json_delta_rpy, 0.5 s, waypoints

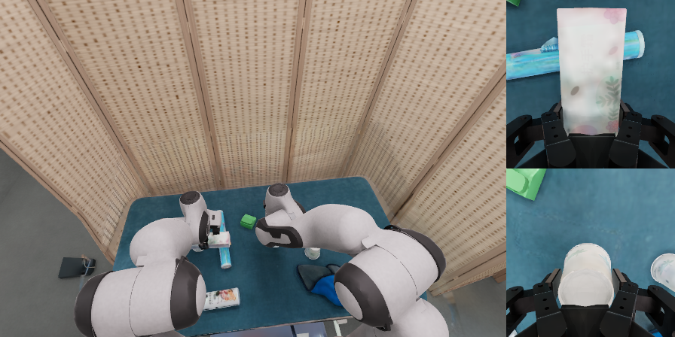R 447 -50 142, 0 -1 -100, 2 -100 1, 57. L 444 255 130, -1 -1 -100, -100 1 1, 54. Camera -45 49 1141, 66 -2 -75, -6 -100 -3

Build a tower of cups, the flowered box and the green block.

{"right": {"position": {"x": 11.6, "y": 55.9, "z": -20.9}, "rotation": {"roll": 0.7, "pitch": -0.2, "yaw": -0.3}}, "left": {"position": {"x": -8.8, "y": -1.1, "z": 3.5}, "rotation": {"roll": 0.5, "pitch": -0.5, "yaw": 1.1}}}
